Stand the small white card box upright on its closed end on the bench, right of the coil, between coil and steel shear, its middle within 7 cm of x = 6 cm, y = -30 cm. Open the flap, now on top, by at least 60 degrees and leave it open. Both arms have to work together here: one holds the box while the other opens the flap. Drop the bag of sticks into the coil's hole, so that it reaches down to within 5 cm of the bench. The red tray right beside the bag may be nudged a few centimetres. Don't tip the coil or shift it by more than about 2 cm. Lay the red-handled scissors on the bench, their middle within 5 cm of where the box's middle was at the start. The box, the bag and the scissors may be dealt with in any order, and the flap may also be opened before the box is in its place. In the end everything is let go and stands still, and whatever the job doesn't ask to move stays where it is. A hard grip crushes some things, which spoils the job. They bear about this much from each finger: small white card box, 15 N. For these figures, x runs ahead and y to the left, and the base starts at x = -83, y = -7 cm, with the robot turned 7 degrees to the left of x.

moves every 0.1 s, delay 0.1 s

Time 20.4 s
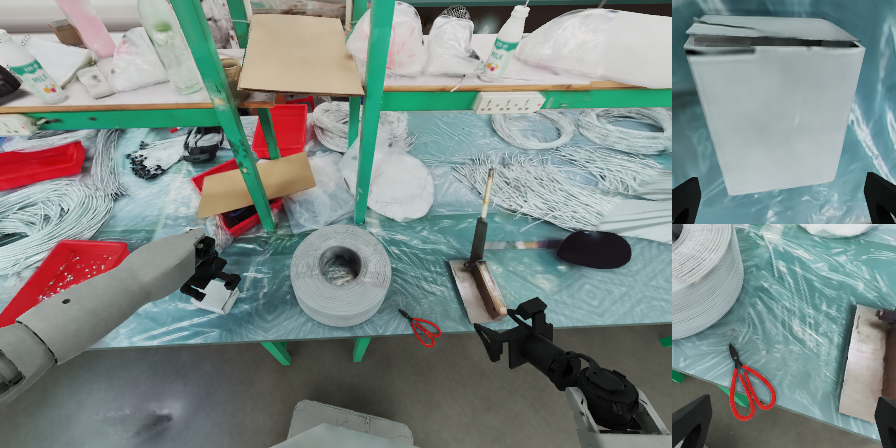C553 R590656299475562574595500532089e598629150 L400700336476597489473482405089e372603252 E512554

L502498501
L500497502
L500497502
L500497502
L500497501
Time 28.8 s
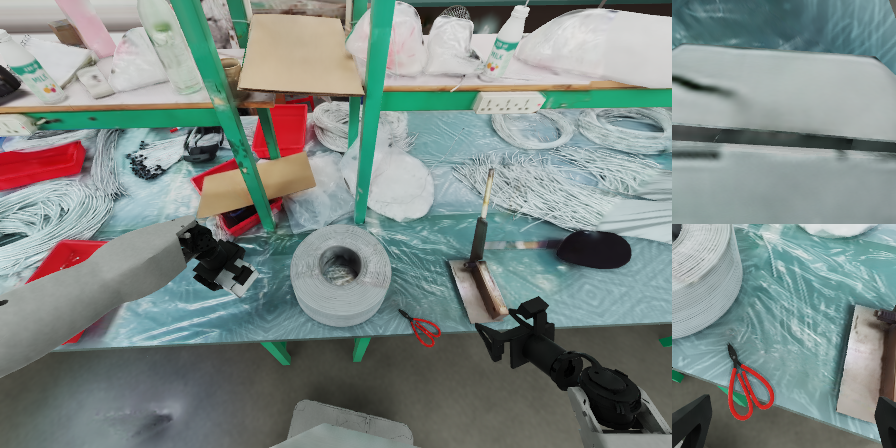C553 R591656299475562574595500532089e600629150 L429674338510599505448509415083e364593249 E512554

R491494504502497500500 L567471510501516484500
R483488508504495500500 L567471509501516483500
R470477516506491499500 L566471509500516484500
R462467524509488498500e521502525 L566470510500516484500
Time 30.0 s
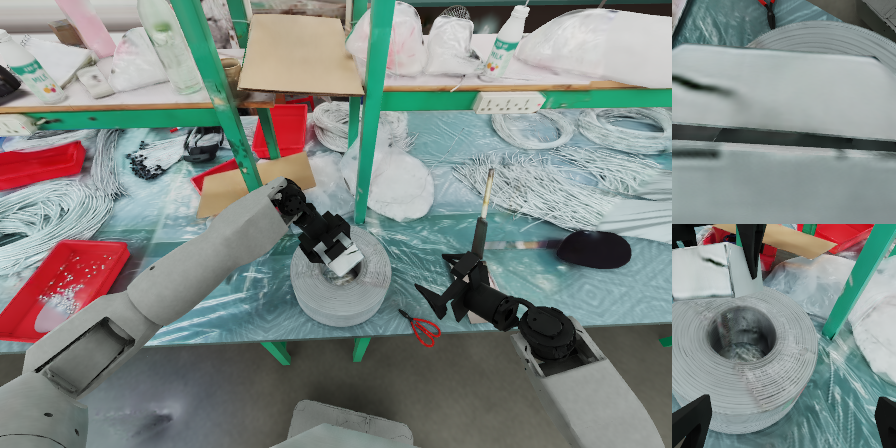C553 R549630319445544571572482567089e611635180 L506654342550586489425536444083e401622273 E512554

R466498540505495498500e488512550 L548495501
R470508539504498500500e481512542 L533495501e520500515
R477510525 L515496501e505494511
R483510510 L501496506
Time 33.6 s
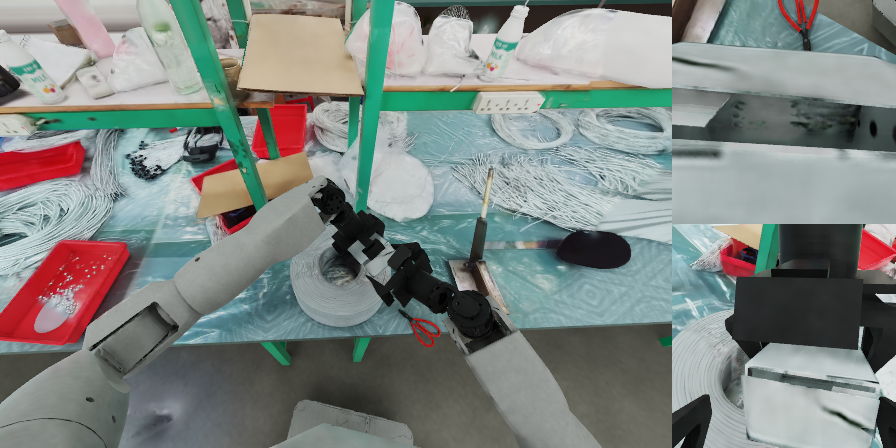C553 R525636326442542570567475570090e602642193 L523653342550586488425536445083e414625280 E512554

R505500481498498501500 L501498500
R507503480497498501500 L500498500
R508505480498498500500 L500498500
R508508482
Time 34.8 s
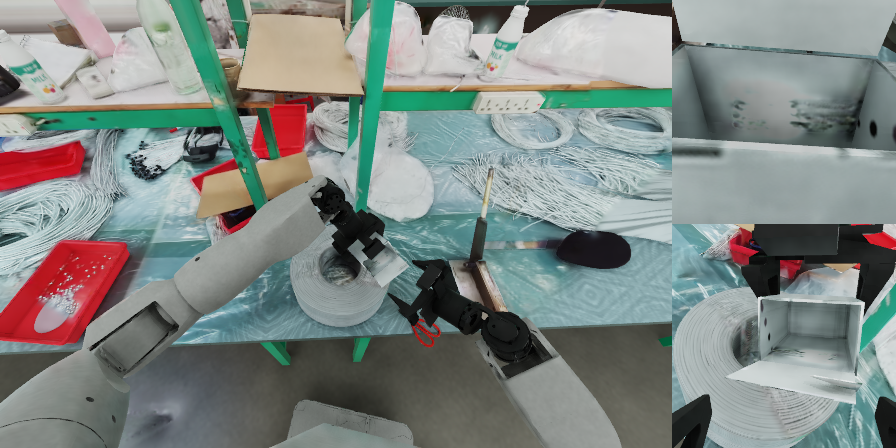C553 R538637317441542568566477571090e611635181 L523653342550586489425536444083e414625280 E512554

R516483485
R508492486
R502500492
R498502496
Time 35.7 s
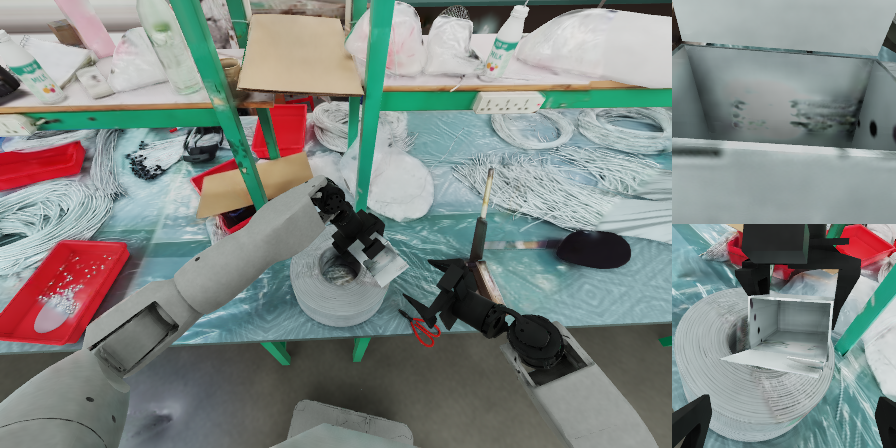C553 R543631314441542568566476572090e616632178 L523653342550586489425536444083e414624280 E512554

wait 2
Le491489507
Le483478515
L497497502e479471520
L494494508e479468521
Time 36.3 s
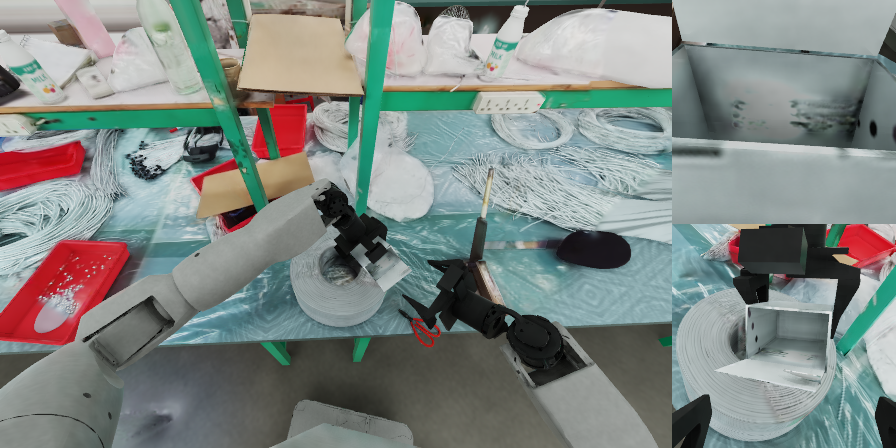C553 R543632313441543568566477572090e616632178 L524654340550586487425536445083e411621283 E512554

L498495505e480465522
Le480463523
L498501499e481461522
L496499501e481458523
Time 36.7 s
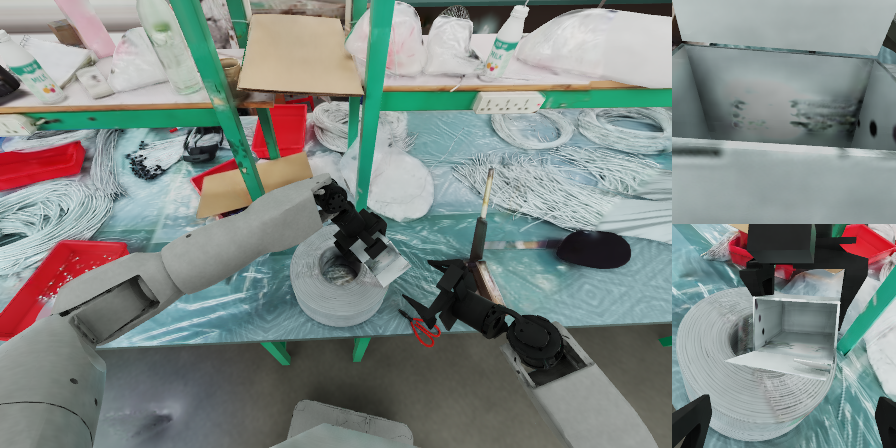C553 R543632313441543568566477572090e616632178 L524653342550586488425537445083e406611290 E512554

L495497504e482456524
L496497504e485455524
L496499503e487455523
L496500500e490456522
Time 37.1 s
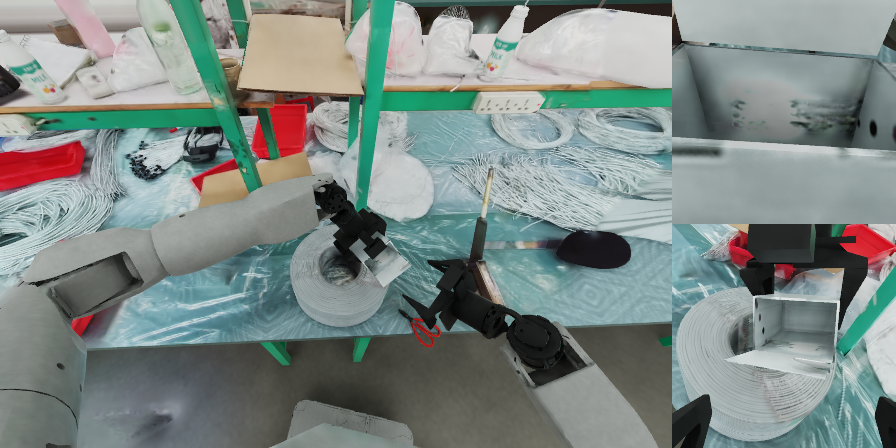C553 R543632313441543568566477572090e616632178 L524652342550586489425537445083e401599297 E512554

L496500500e491456521
L496499503e493456520
L496498503e496455520
L497499502e498456519
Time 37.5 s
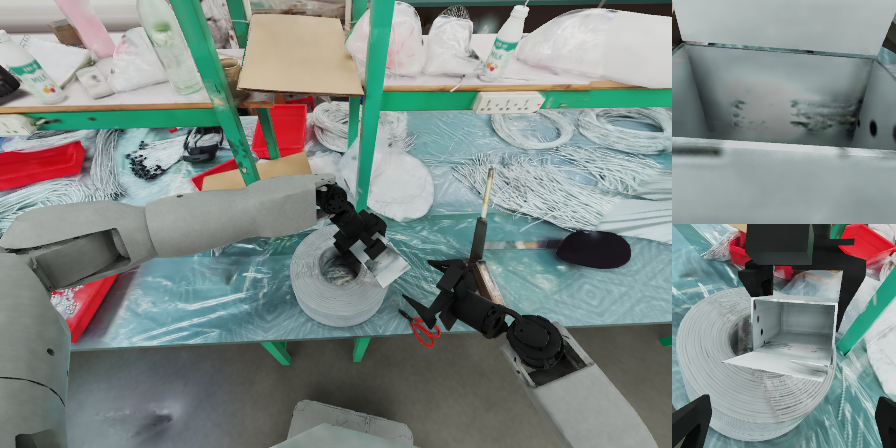C553 R543632313441543568566477572090e616632178 L524652342550586489425537445083e399587304 E512554

L496500501e499456519
L496499502e501455518
L496499502e503458517
L497498502
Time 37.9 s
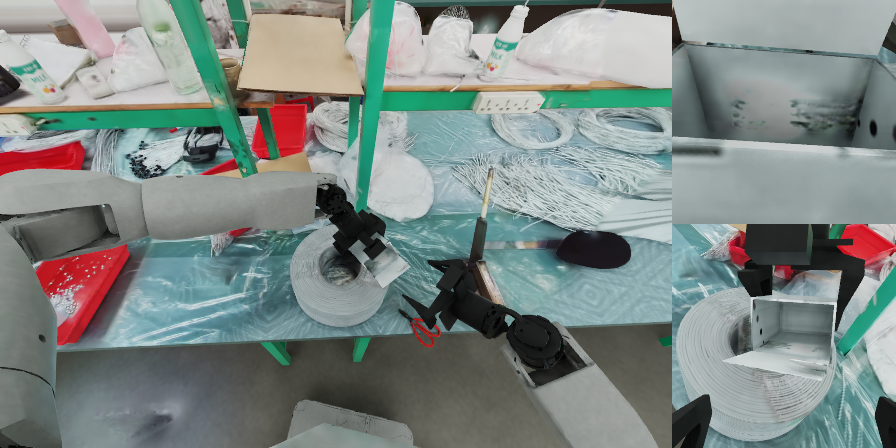C553 R543632313441543568566477572090e616632178 L523653342550586489425536445083e399576309 E512554

L497500500
L498503497
L496506495
L498502497
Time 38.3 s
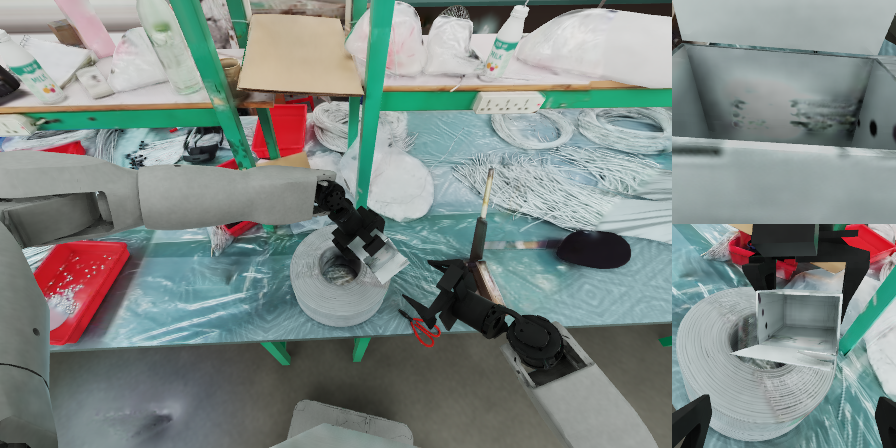C553 R543632313441543568566477572090e616632178 L523652343550586490425537444083e400571311 E512554

L500498501
L502495502
hold
hold
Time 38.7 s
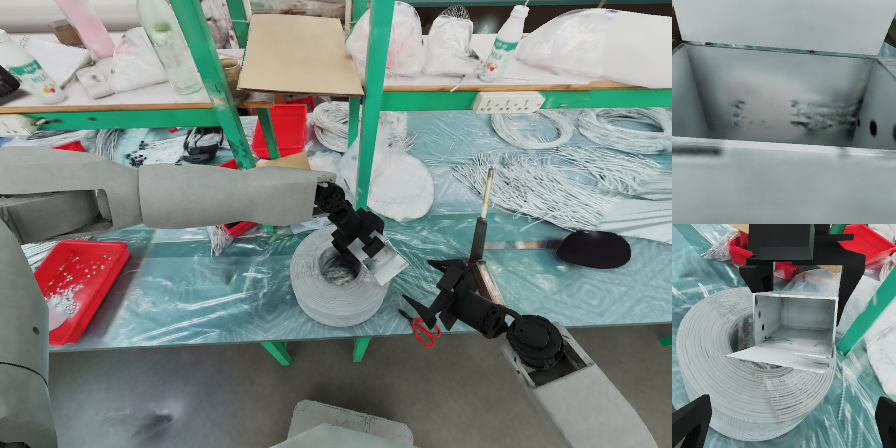C553 R543632313441543568566477572090e616632178 L523652343550586490426537444083e400570312 E512554

L499501499
hold
hold
R508508496496501499500
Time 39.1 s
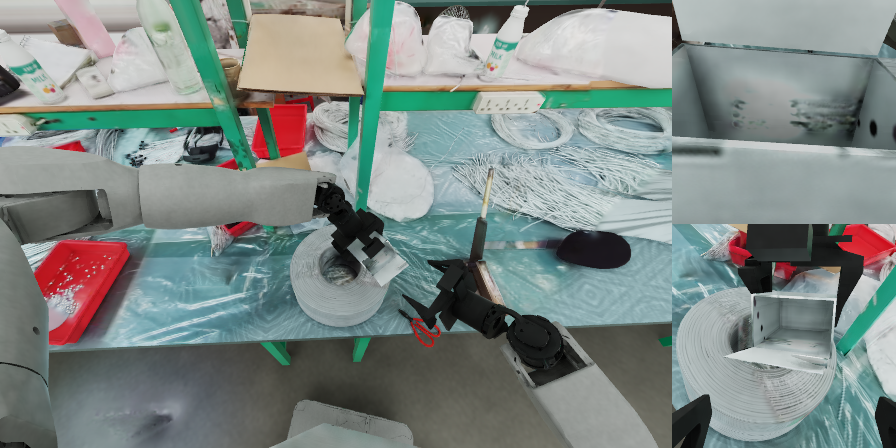C553 R543632313441543568566477572090e616632178 L523653343550586489425536444083e400570312 E512554

R516518491493501497500
R530535484487501494500
R541547480483501492500
R547553477481502490500
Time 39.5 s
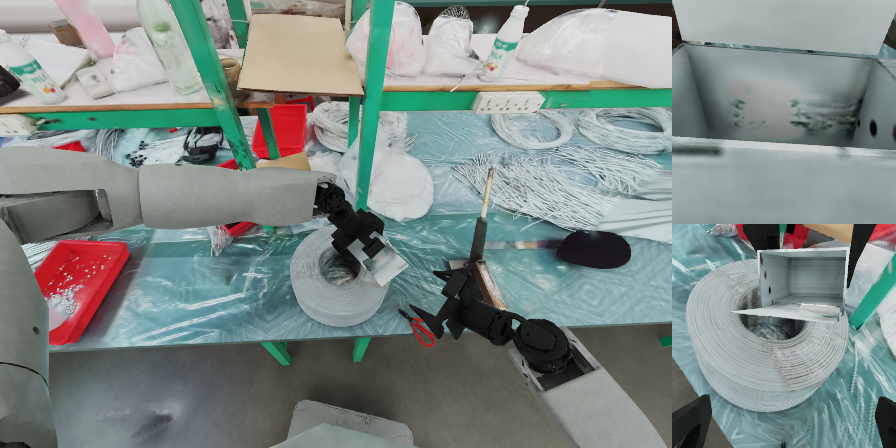C553 R549641309443553563565483574090e620628175 L523653343550586489425536444083e400570312 E512554

R548553476481502490500
R546554476481501491500
R546556479482501491500
R534562490486501492500
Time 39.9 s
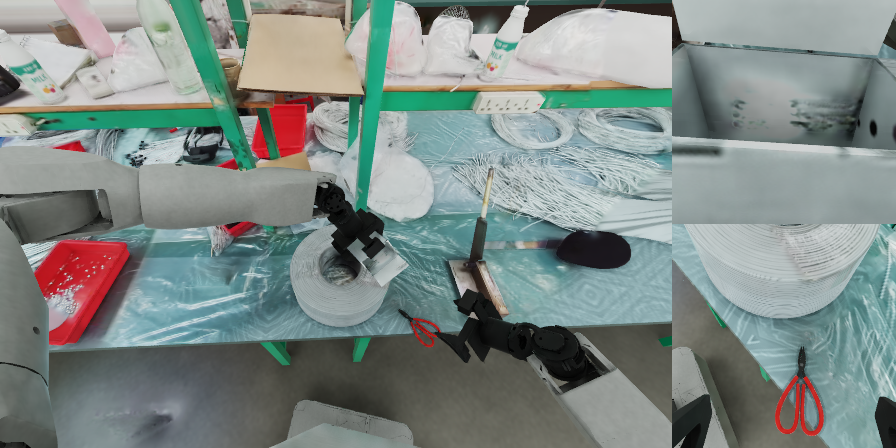C553 R567662300451574547565495575090e628621172 L523653343550586489425536444083e400570312 E512554

R521566500490501494500
R506566513496501497500
R497562523
R494552522
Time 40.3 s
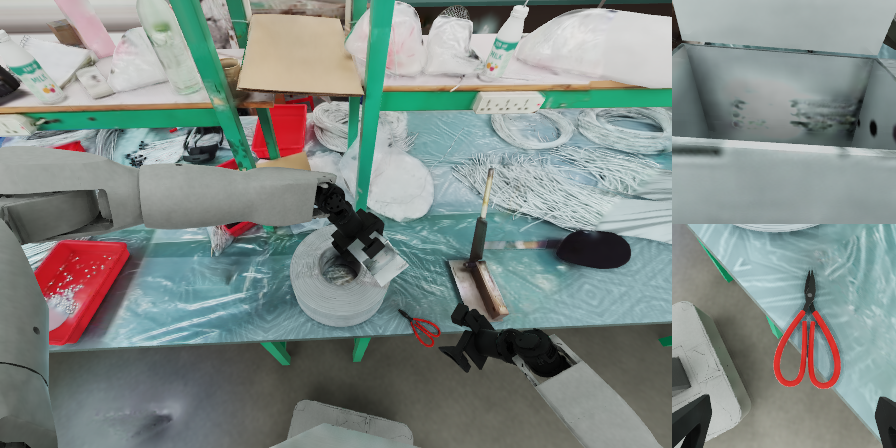C553 R574690298457583536566502575090e628623176 L523653343550586489425536444083e400570312 E512554

R494542518
R498530511
R501523509
R502513505
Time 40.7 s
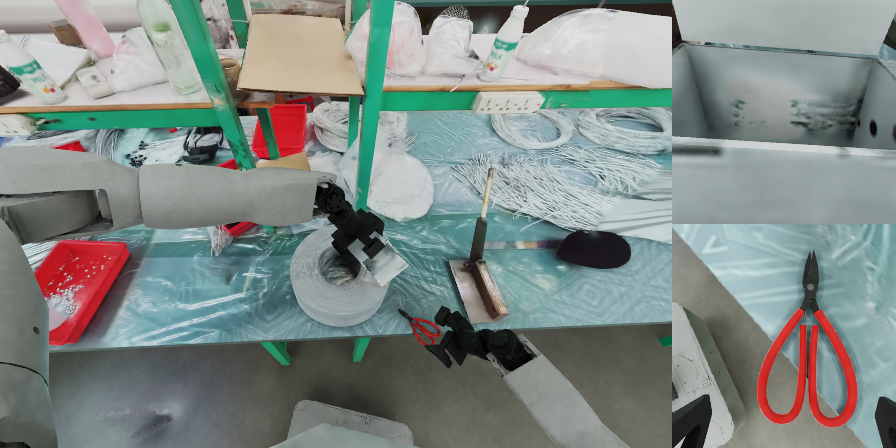C553 R572707303456582537566502575090e620630182 L523653343550586489425536444083e400570312 E512554

R501504504
R499498503
R499496504
R499496504
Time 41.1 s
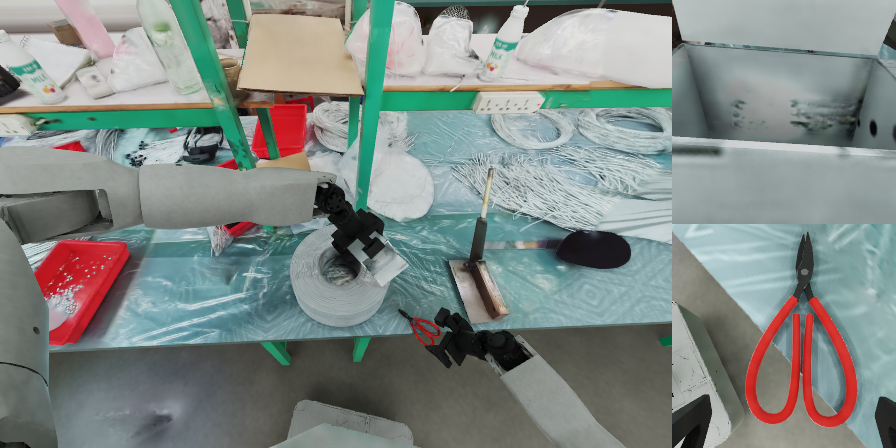C553 R573710303457583537567502574090e619631182 L523653343550586489425536444083e400570312 E512554

R500497503
R499497502
R499498500
hold
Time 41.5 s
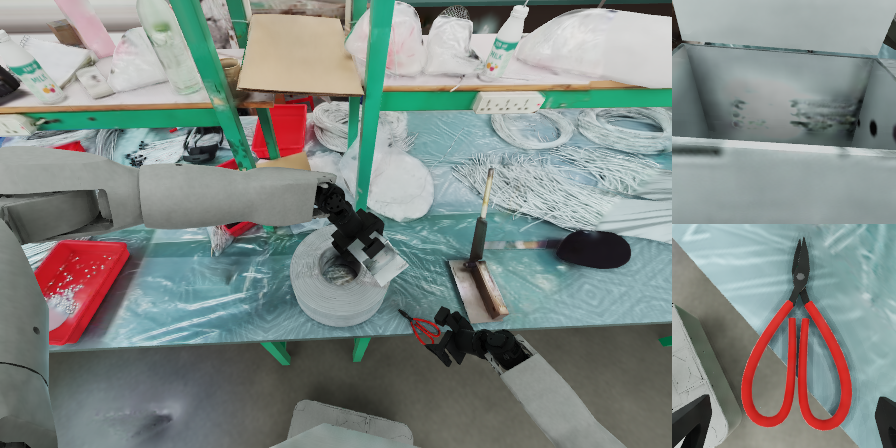C553 R573709304457582537567501575090e619631183 L523653343550586489425536444083e400570312 E512554

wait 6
R499504503500501500500
R498509505500502500500
R497511505
R499511503
R501510503
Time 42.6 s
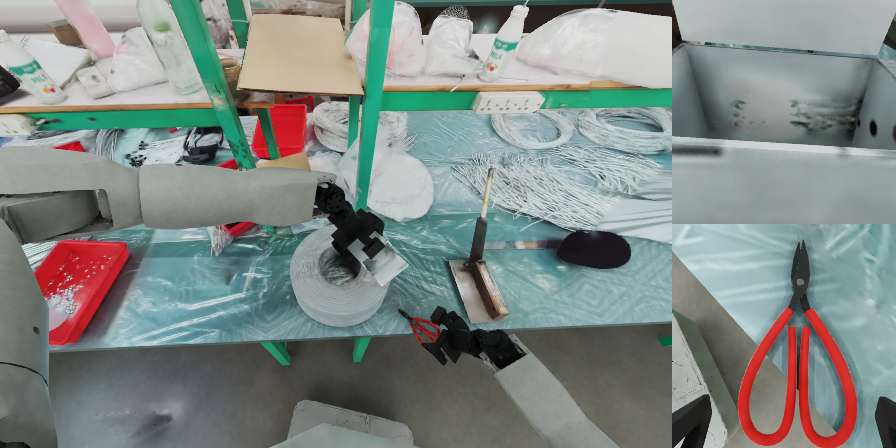C553 R571712305457582538568501574090e617632184 L523653343550586489425536444083e400570312 E512554

R502510503
R501510502
R500510501
R501506501500501500460
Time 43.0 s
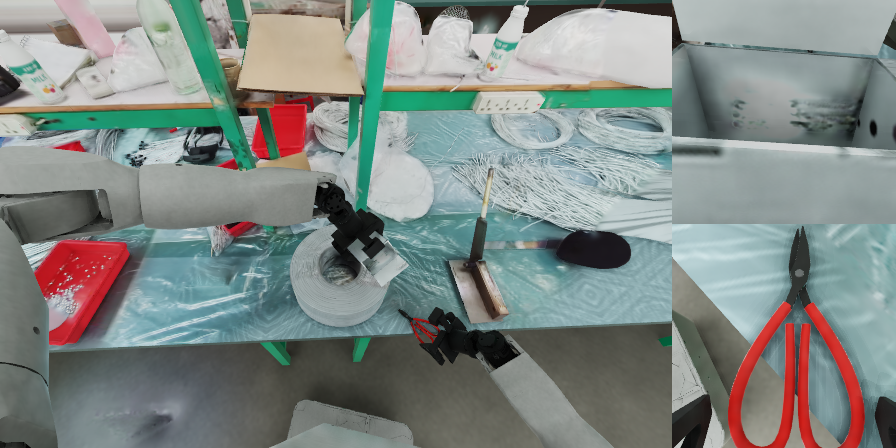C553 R571717306457582538568501574090e615634185 L523653343550586489425536444083e400570312 E512554

R501501501500501500460
R501499501500500501460
R501499500499500500460
R502499501499500500460
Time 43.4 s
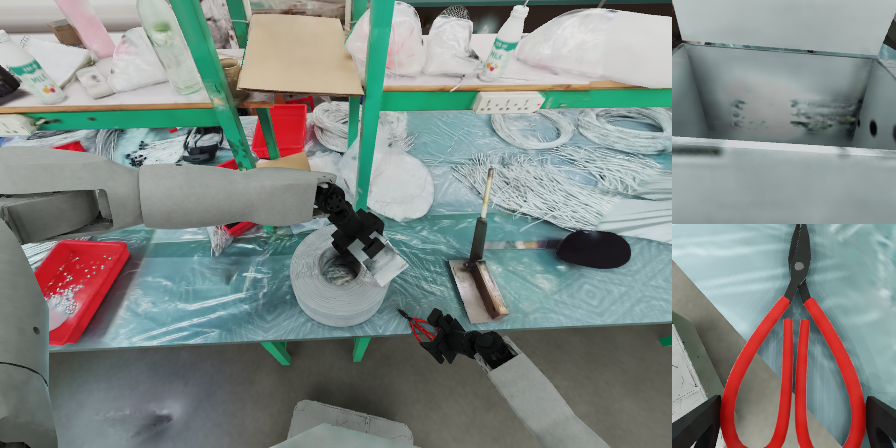C553 R571718306458582539568500573077e615634185 L523653343550586489425536444083e400570312 E512554

R502499501
R501498501
hold
hold
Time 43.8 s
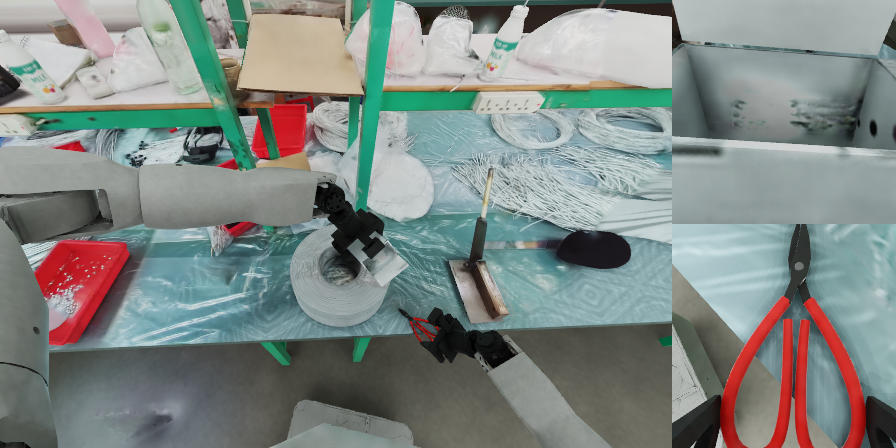C553 R571718306458582539568501573077e615634185 L523653343550586489425536444083e400570312 E512554

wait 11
R500485500
R500472500
R505453498502501501490 Le497514493
R512442497503502501490 Le496520490
R529447488503504502490 L499502498
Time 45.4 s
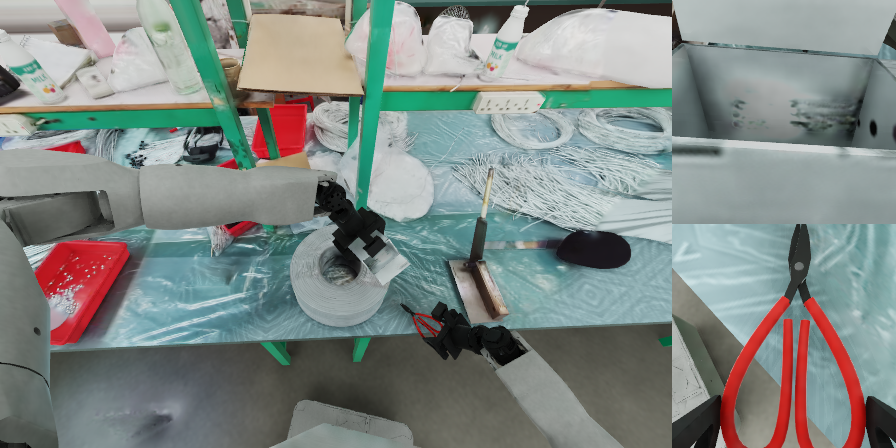C553 R572706307458581540569500572077e618631183 L525650344551585490426538445083e400571311 E512554

R541456482504506504490 L494507494
R547466478505507504490 L501500499499498498500e497519490
R530482480503504503490 L506492505500498497500e498521489
R525481481503504504490 L509495503500495496500
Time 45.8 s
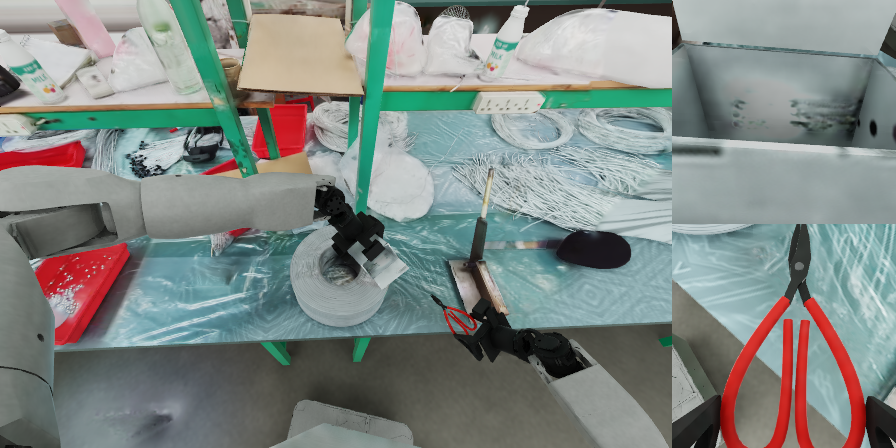C553 R589689303459577549575499566077e626622172 L524652342552585489426537444083e399576309 E512554

R515483489502503503490 L502505496499496499500
R526477487503505503490 L510505494497492495500
R521483490503504502490 L511498499498493494500
R529477487504505503490 L515497499498490492500e499519489
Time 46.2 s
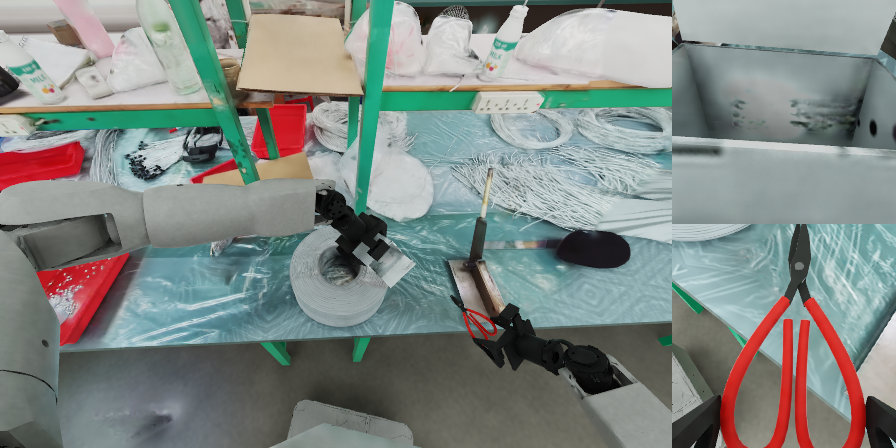C553 R598681299458573555579499561077e629617164 L527653342557582492433540437083e399581307 E512554

R520485488502503503490 L510499499499493495500e499515491
R527478486503504503490 L517502495497488491500
R518484490503503503490 L510504493496492495500
R530477486504505503490 L516500495496488491500
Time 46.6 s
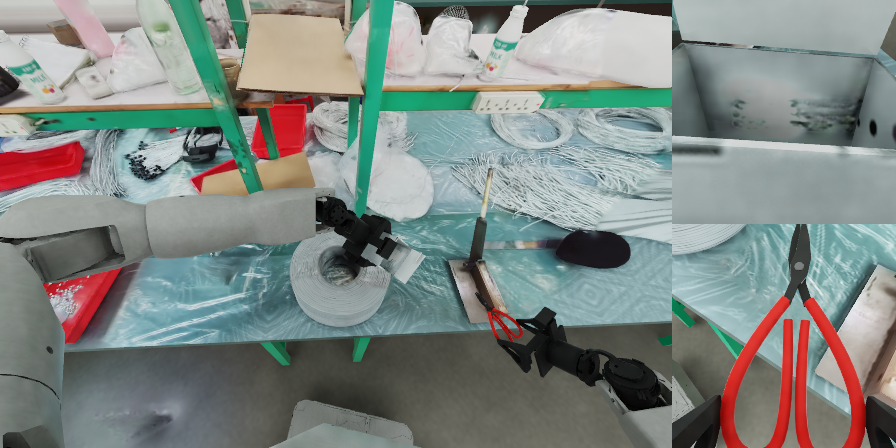C553 R610673296460568561583499556077e630611157 L532654342565576498447544427083e398586304 E512554

R531475485504506504490 L522499497496483488500
R538472484504507504490 L529499496495479484500
R522484488503504503490 L527506488494480485500
R508492491502502503490e488502489 L527506487493480485500
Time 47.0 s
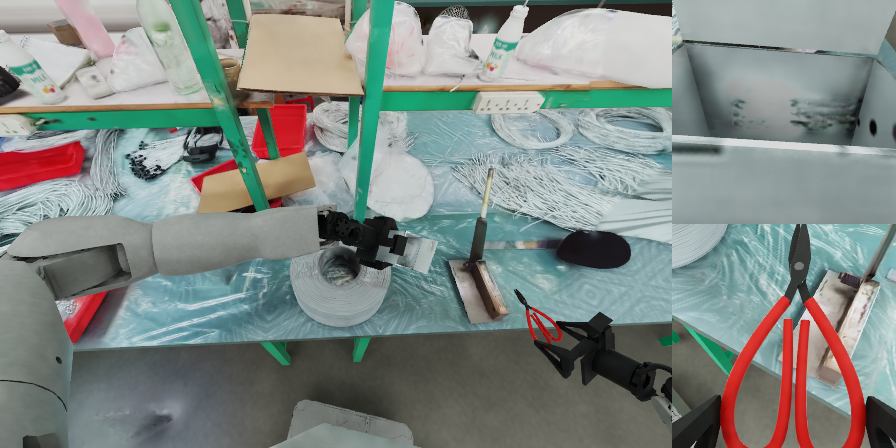C553 R624663292463563568587498549077e629607150 L541653343577563513476548415083e399594300 E512554

R500497494e489506494 L526504489493481485500
R500498497 L527502492494480485500
R499498499 L527502492494480485500
R500498500 L528502491494480484500
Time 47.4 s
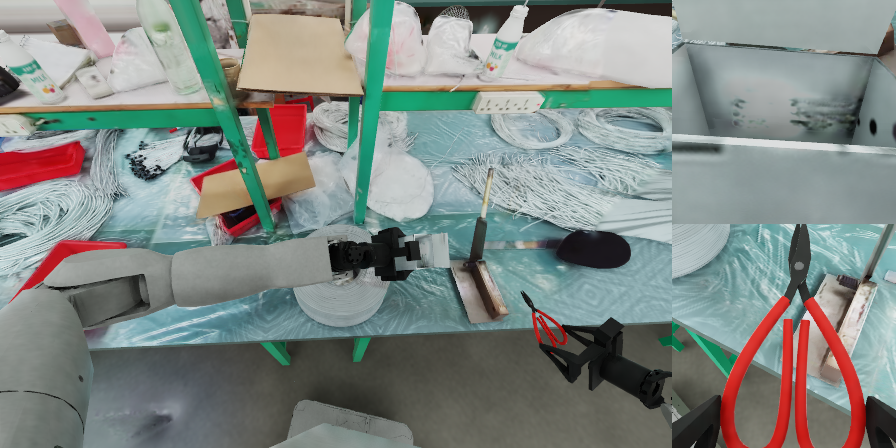C553 R624662290462561569588501548077e626608147 L551654341581548533512542410083e404608292 E512554

R500497500 L528504489493481484500
R500498500e494505500 L528504489493481484500
R500498500e492506500 L528502492494480484500
L529501493494479484500
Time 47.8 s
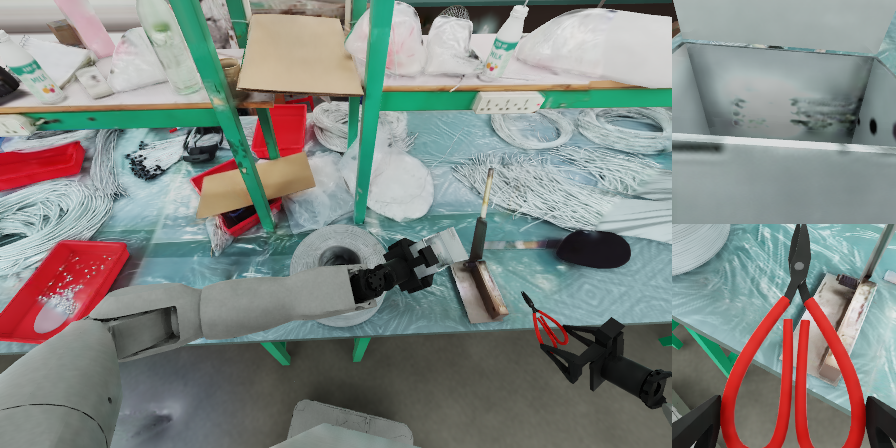C553 R625662290462561569588500548077e626608147 L561656339577534553545530416083e414623282 E512554

R498498500 L530503492494480483500
R500498500 L531505492494480483500
L528523493494481485500
L526538495494482486500
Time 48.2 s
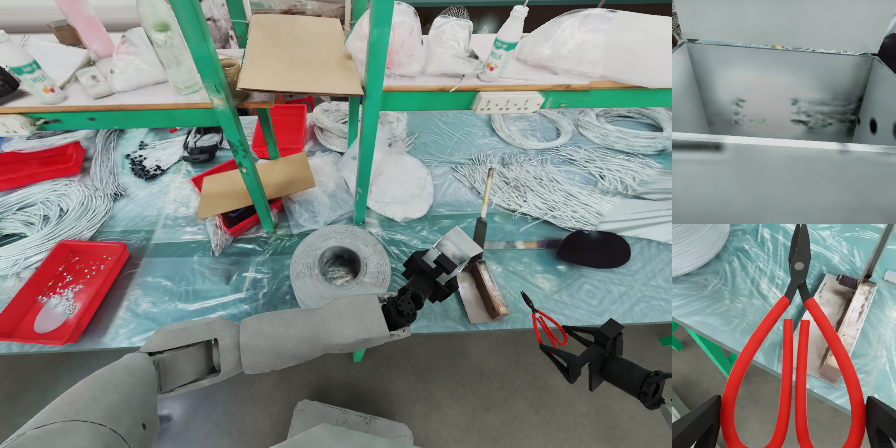C553 R624662290462561569588501548077e624610147 L572658336566523572571512431083e430636270 E512554

R500498501e493506501 L517558497496488491500
Re493506501 L508568498497493495500
L500570502499497498500
L495570503
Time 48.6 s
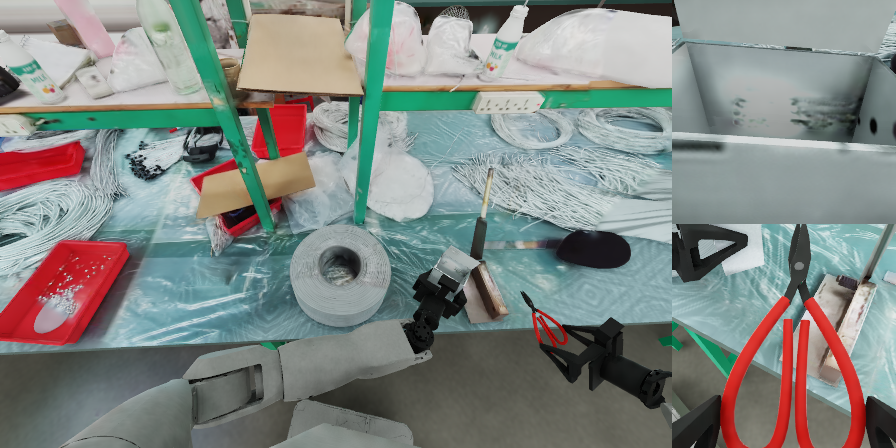C553 R624662290462561569588500548077e623611147 L579680334557520579581500441083e446644259 E512554

L495557504
L496545503
L500526501
Re494505501 L500516500
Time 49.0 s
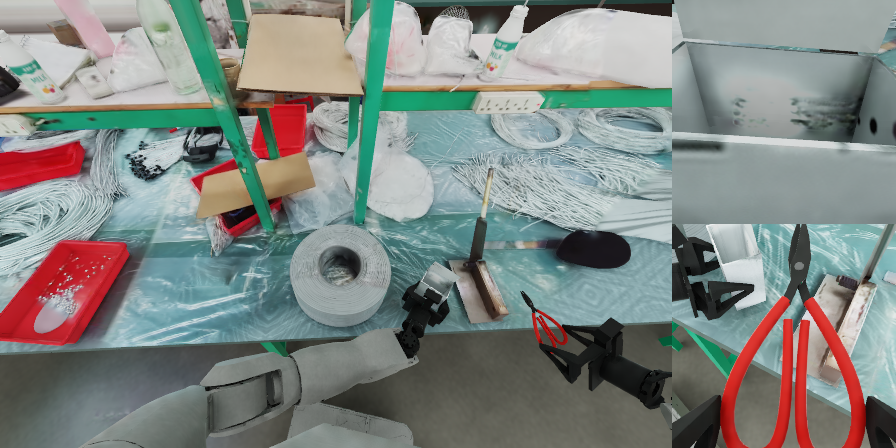C553 R624662290462561569588500548077e622612147 L577702335556520580582501443083e453645257 E512554

Re493505501 L498512501
R501498501 L498513501
R501498500 L497509500
R501498500 L498502500
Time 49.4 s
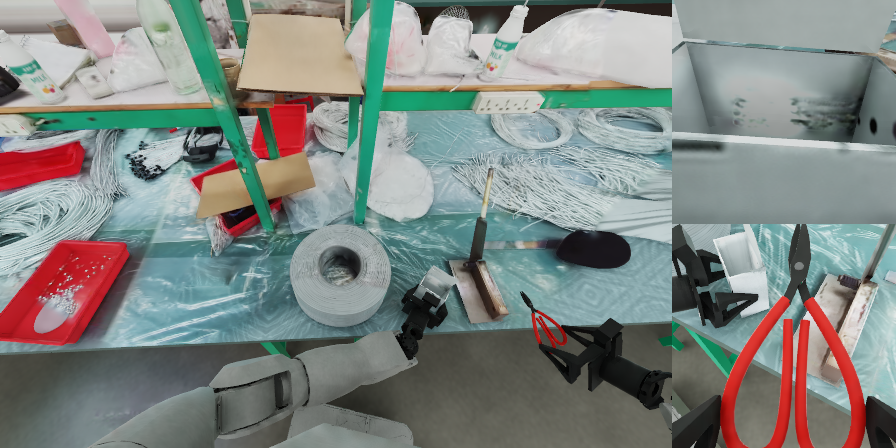C553 R624662290462561569588501548077e621613147 L577707335556519580582501443083e457646256 E512554

L497500500
L497500500
L497500500
L498499501
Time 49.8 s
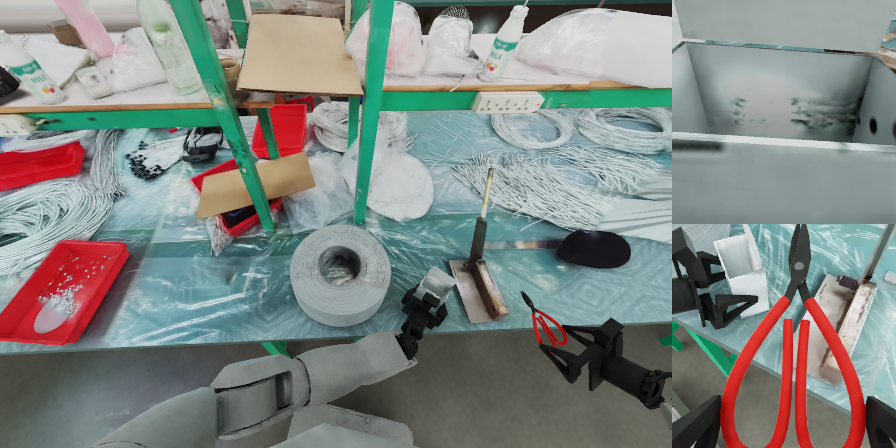C553 R624662290462561569588501548077e621613147 L577707336556519580582501442083e457646256 E512554

L499500499
hold
hold
hold
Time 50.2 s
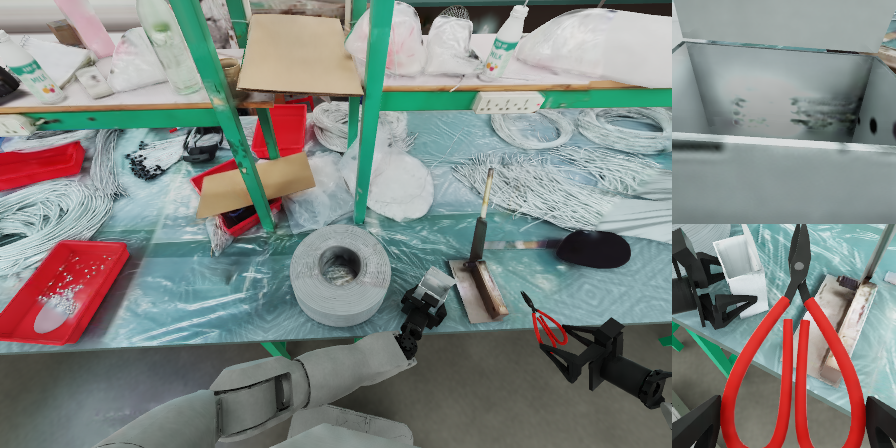C553 R624662290462561569588501548077e621613147 L577708336556519580582500443083e457646255 E512554

L500498501
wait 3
L500498500500500500514
L500498500500500500507
L500499500500500500505
hold
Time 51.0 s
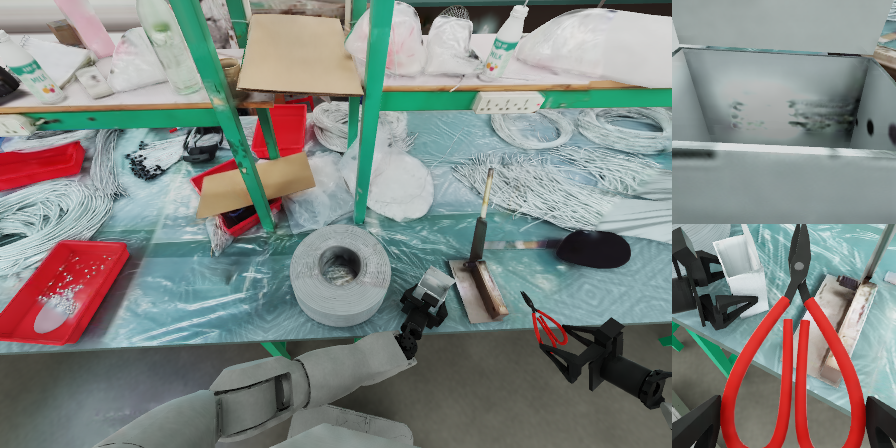C553 R624662290462561569588501548077e621613147 L577707336556519580582500443089e457646255 E512554

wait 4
L496492494
L493487489
L491484485
L486488487
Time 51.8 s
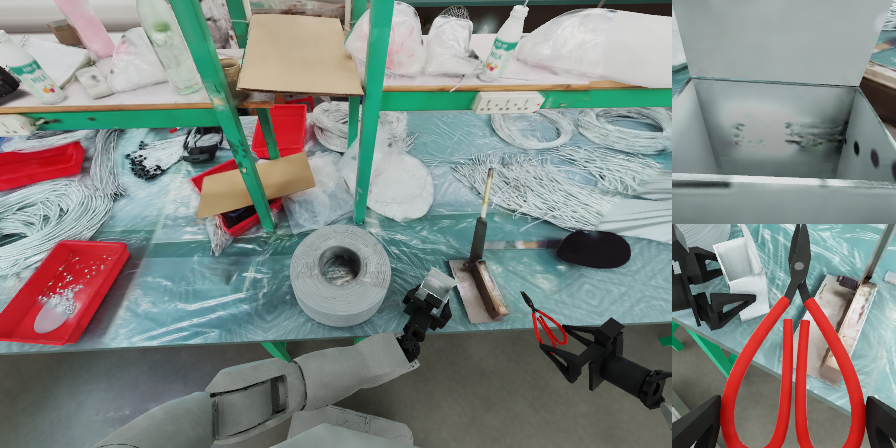C553 R624662290462561569588501548077e621613147 L578703333557518580581499442089e454646254 E512554

L485488488
L488485487
L492472491
L494460494
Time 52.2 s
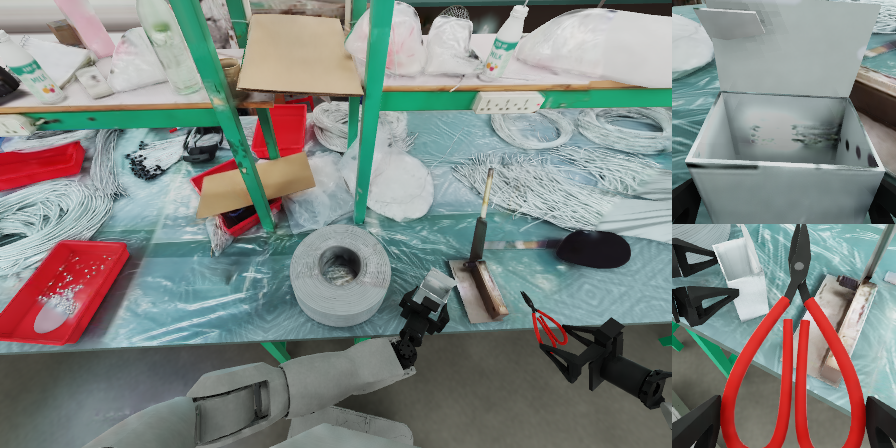C553 R624662290462561569588501548077e621613147 L573697329557519580582500442089e446646252 E512554

L495444497
L496435498
L491430500500500500500
L488431500499500501500
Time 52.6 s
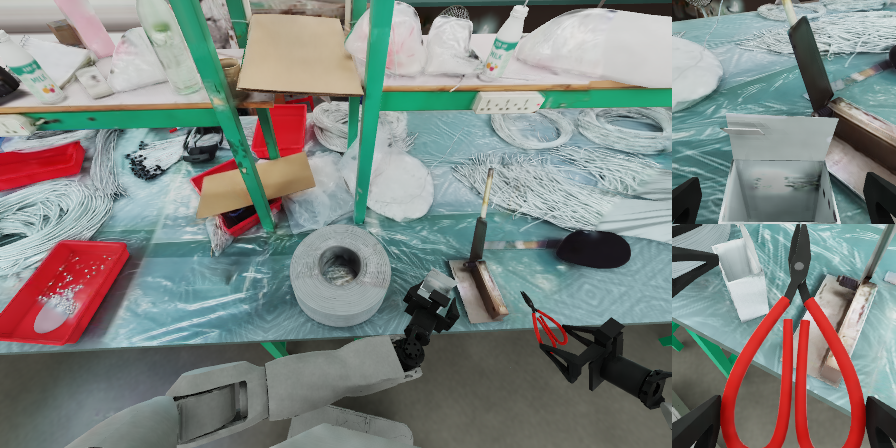C553 R624662290462561569588501548077e621613147 L572676326557520580581500442089e438645253 E512554

L471440499497499502500e469493495
L457449498495498503500e462492489
L440471495492498505500
L433491489490499507500
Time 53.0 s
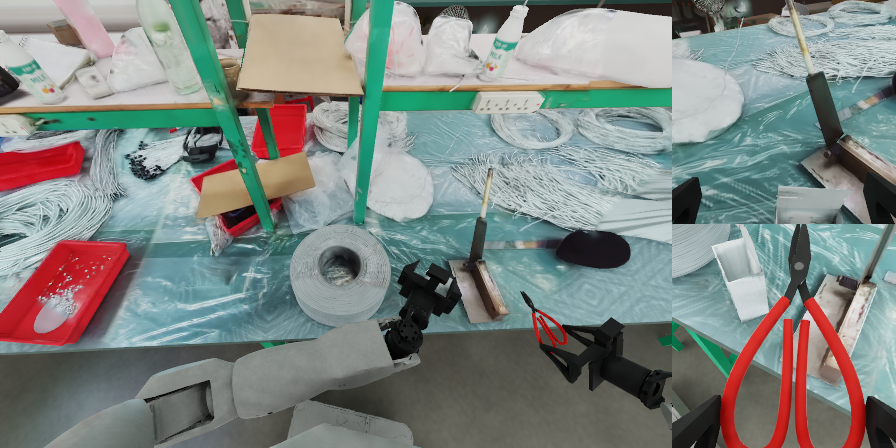C553 R624662290462561569588501548077e621613147 L561651328555524580583499444089e426642253 E512554

L426497493490498508500
L423495496490497508500e441476477
L424494494490498508500e442472475
L424496491490498508500e441466477
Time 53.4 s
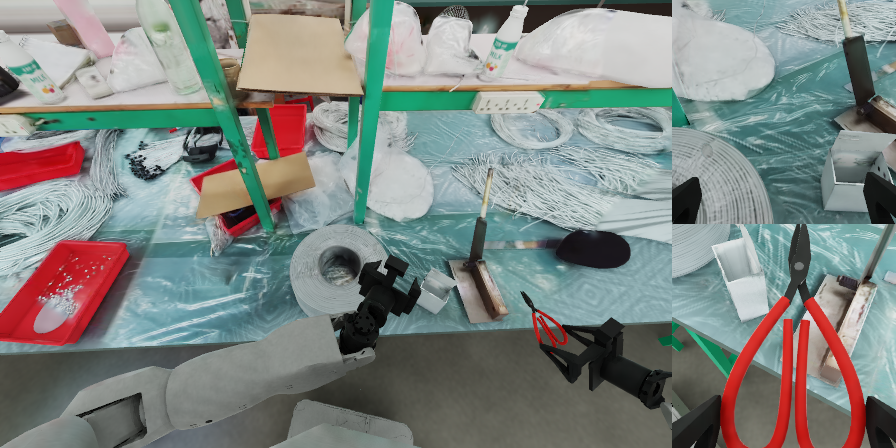C553 R624662290462561569588501548077e621613147 L535648327549539578585499447089e405634248 E512554

L426499486488499508500
L423497490489498508500e438451486
L429494494491498507500e443449489
L434495493492499507500e447447491
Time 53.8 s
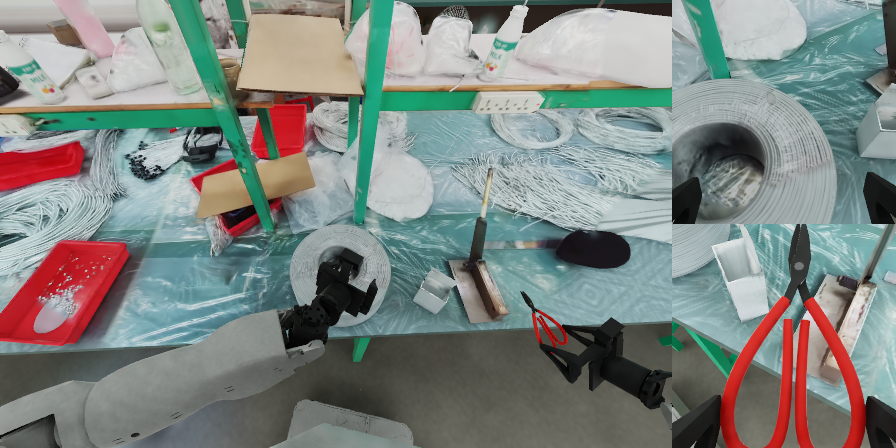C553 R624662290462561569588501548077e621613147 L510647325544552573586499449089e386622242 E512554

L452499492493500506500e462458493
L468501492495500505500e475470495
L486501495497500502500
L498500496
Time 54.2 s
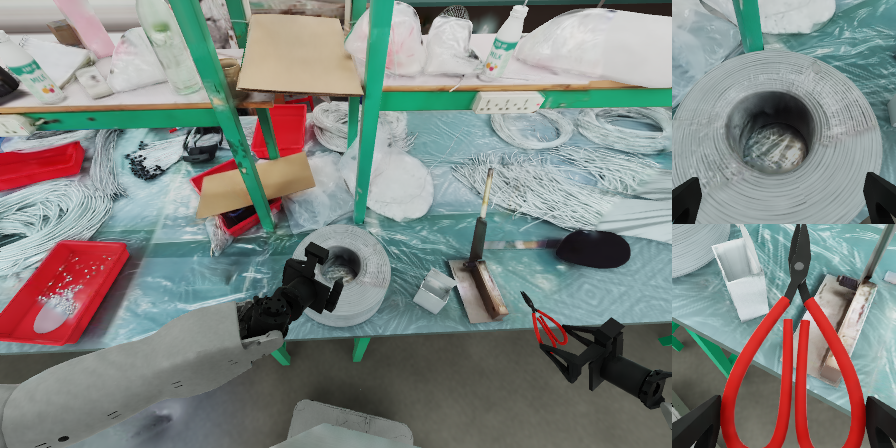C553 R624662290462561569588501548077e621613147 L493646325539560570587501450089e373610240 E512554

hold
hold
hold
L489502503500498500500
L478504506500497500500
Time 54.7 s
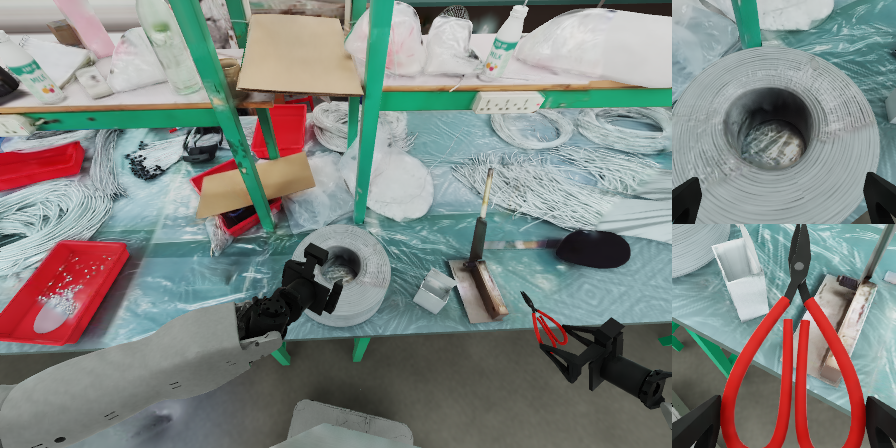C553 R624662290462561569588501548077e621613147 L493646324540560569587500450089e372608240 E512554

L457509512501493501500
L441514516501491502500
L432518516500490502500
L429519516499489502500
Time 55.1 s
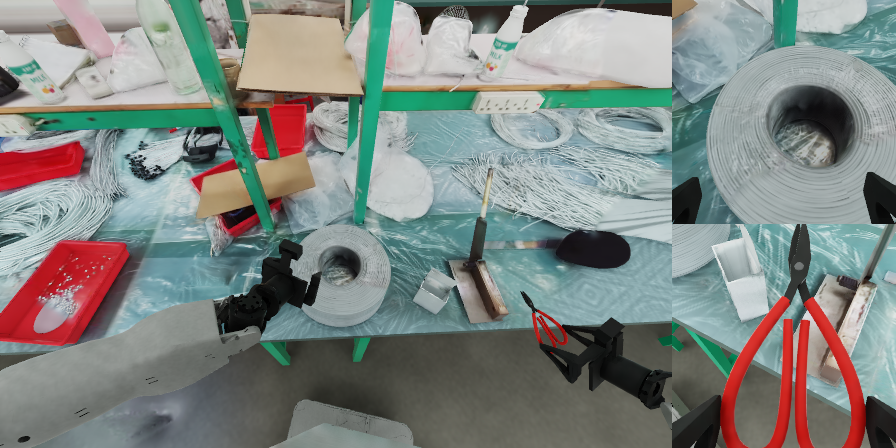C553 R624662290462561569588501548077e621613147 L477649330534558574591499459089e365597239 E512554

L429518516500489502500
L430518516500489502500
L430519516500489502500
L430518517500489502500
